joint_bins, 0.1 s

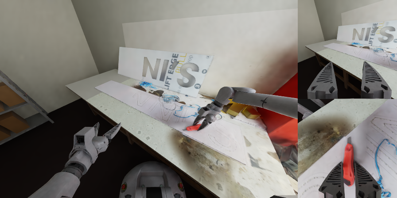R joints 6 -77 -74 -89 7 6 73, 441 -368 26, -6 26 -96, 97 23 0, 45. L joints 127 -3 -9 -164 -5 18 -6, 349 260 205, 93 0 -36, -1 -100 -2, 119. Base. Camera 53 28 628, 79 -1 -62, -1 -100 0

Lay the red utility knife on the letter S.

128 127 128 127 129 128 128 0 128 128 128 128 128 128 128 252 128 128 128
